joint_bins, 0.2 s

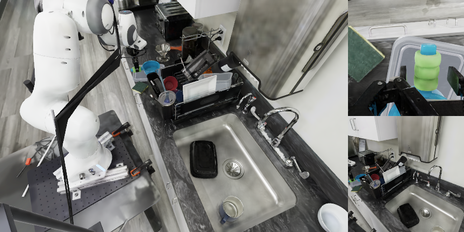R joints 37 33 10 -109 -9 141 67, 430 463 71, 0 0 -100, 28 96 0, 60. Camera 120 -489 841, 32 51 -80, 85 -53 0

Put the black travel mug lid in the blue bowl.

127 111 128 123 128 117 134 173
